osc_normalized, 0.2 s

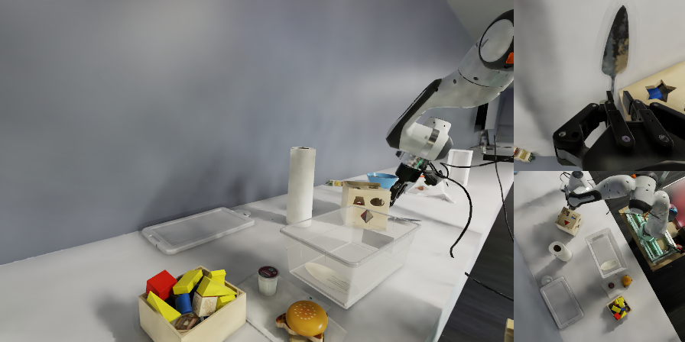R 473 -436 65, 35 3 -93, -6 100 1, 23. Camera 135 594 359, 72 -67 -19, -67 -74 3

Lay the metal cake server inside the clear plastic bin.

[0.028, 0.006, -0.076, 0.000, 0.000, 0.000, 0.50]
